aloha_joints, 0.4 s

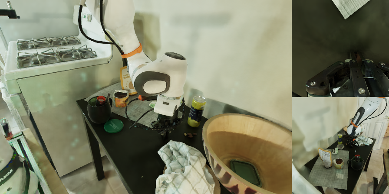R joints 7 27 -21 -130 22 155 80, 505 -147 18, 0 0 -100, 93 -37 0, 10. Camera 102 -418 505, 61 59 -53, 72 -70 4
[0.127, 0.478, -0.366, -2.277, 0.389, 2.709, 1.389, 0.11]

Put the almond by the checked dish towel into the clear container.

[0.171, 0.405, -0.412, -2.235, 0.296, 2.596, 1.443, 0.00]
